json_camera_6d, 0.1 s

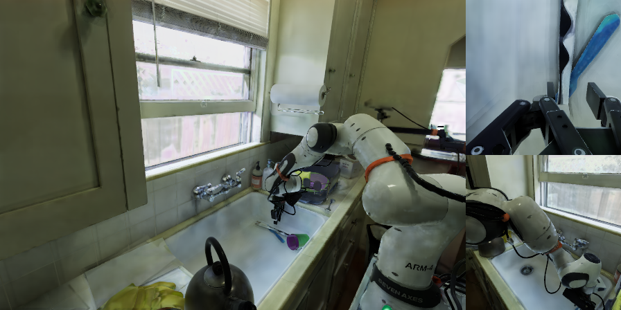R 251 372 1273, -2 96 27, -59 21 -78, 40. Camera 609, 3 -96 -28
{"arm": {"position": [0.251, 0.372, 1.273], "rotation": [0.809, 0.178, -0.560, -0.587, 0.210, -0.782], "gripper": 0.040}}

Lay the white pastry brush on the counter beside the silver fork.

{"arm": {"position": [0.246, 0.373, 1.274], "rotation": [0.812, 0.187, -0.553, -0.583, 0.207, -0.785], "gripper": 0.040}}
